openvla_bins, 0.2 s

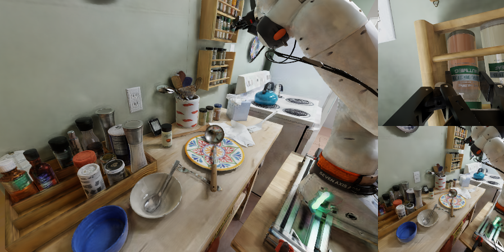R 299 -652 953, -55 -13 82, -83 8 -55, 40. Camera 407, 4 -89 -46

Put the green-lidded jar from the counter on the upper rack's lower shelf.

126 127 128 120 132 120 1
